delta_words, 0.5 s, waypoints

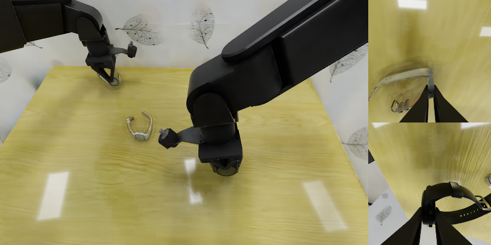R 80 329 100, 28 92 -29, 9 28 96, 18. L -251 396 404, -3 98 -18, 18 -17 -97, 7. Base. Camera 443, -1 86 51, 100 1 0

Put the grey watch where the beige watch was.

R right 0 cw 1 close 18 L right 13 up 23 near 1 tipaway 1 cw 1 tipright 1 close 7 B500500500
